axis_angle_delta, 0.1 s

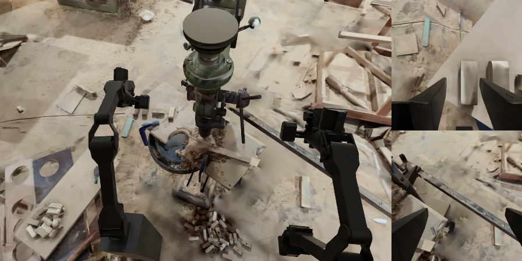R 351 -313 275, 74 0 -67, 1 -100 0, 86. L 551 373 51, 38 0 -92, 0 -100 0, 38. Camera -109 27 979, 51 3 -86, 8 -100 1

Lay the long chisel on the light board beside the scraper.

right position: 0.0 0.0 0.0; rotation: 0.31 -0.87 -0.39 0.1
left position: -0.2 0.2 0.6; rotation: -0.65 -0.74 -0.15 0.2; gripper: 3.7
